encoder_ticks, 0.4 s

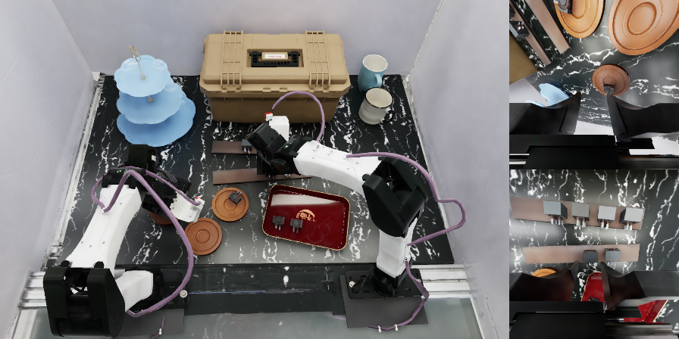R joints 46 109 78 -32 23 39, 338 -31 69, 58 2 -81, 1 -100 -1, 46. L joints -4 67 47 -55 20 113, 246 256 104, 24 -36 -90, -82 43 -38, 54. Camera -164 50 946, 49 -3 -87, -5 -100 0
2575,3285,2935,1681,2315,2494,46,2003,2811,2588,1425,2278,3331,54

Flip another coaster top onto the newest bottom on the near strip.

2597,3224,2936,1608,2346,2537,47,2040,2997,2692,1342,2158,3292,55
